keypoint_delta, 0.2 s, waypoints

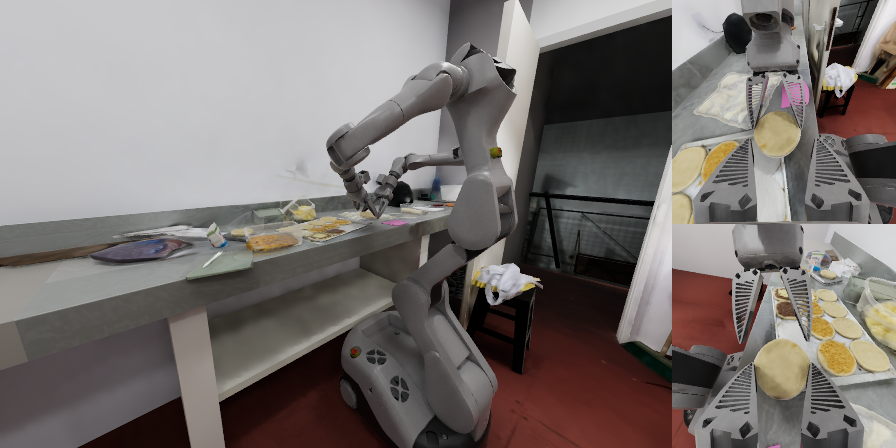R 185 229 1256, -53 75 -39, -69 -12 71, 93. L 157 208 1205, 40 73 56, 69 17 -71, 107. Camera 300, 0 22 98, 100 0 0

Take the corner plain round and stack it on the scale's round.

R518494495485500506492487498 L508513514503501499497498505
